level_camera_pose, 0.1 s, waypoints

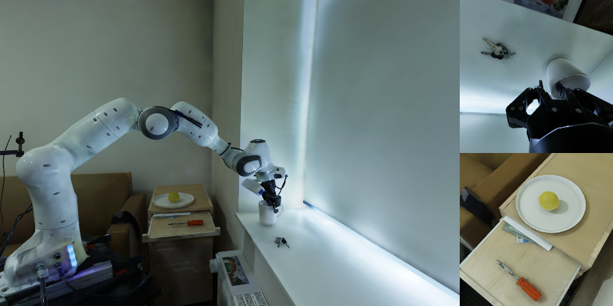R 205 402 1024, 25 95 19, -43 -7 90, 40. Camera 562, 0 13 99, 100 0 0
R551601506525595519457493590040

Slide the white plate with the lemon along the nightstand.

R549594504525595519458493590040
